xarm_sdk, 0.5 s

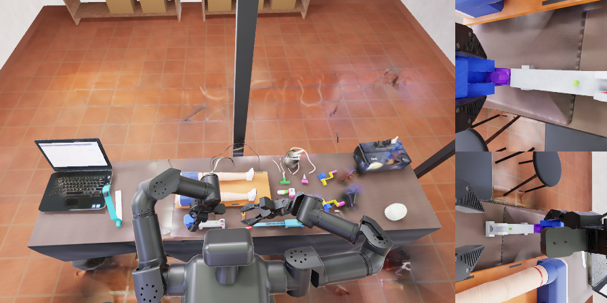R 295 -93 136, 0 76 -65, 100 0 0, 46. L 295 176 71, -3 44 -90, -100 -5 1, 52. Camera -82 -1 1339, 53 -2 -84, -4 -100 0
right.set_servo_cartesian([295.1, -93.0, 135.9, -179.7, -49.7, 89.9])
right.set_gripper_position(365)
left.set_servo_cartesian([294.7, 176.1, 71.5, 179.4, 26.1, -87.5])
left.set_gripper_position(409)

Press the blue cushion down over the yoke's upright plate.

right.set_servo_cartesian([295.2, -93.1, 135.7, -179.7, -49.6, 89.9])
right.set_gripper_position(373)
left.set_servo_cartesian([295.1, 176.2, 63.0, 179.5, 26.0, -87.4])
left.set_gripper_position(320)
